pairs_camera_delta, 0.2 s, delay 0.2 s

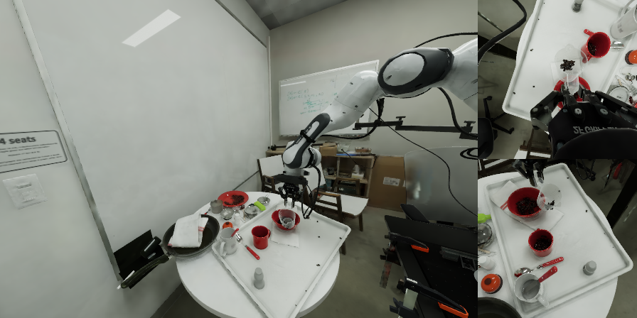R 271 248 806, -6 99 9, -87 -9 48, 24. Camera 658, -7 -96 -26

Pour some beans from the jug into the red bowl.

position x=-24 y=+107 z=-92 rotation rx=-22.8 ry=-1.1 rz=+11.1 grip=-24
